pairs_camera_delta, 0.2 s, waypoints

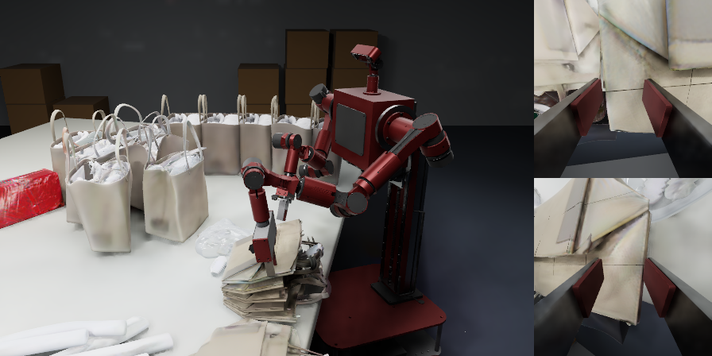R 54 144 1739, -19 98 -10, 21 14 97, 42. L 13 262 1392, 17 90 40, 11 -42 90, 42. Camera 900, 0 -94 -34

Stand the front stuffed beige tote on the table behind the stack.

R: position x=+0 y=-10 z=+0 rotation rx=-0.4 ry=-0.3 rz=+0.8 grip=+14 | L: position x=+0 y=-10 z=-5 rotation rx=-1.4 ry=-0.8 rz=+0.8 grip=+21
